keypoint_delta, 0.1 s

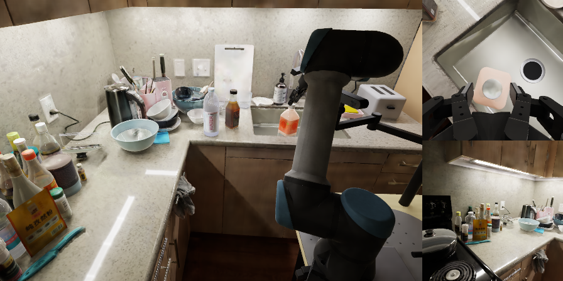R 429 485 1188, -26 93 27, 72 0 69, 52. Camera 808, 0 52 85, 100 0 0

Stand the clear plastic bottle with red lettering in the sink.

R491441496497499499504499505
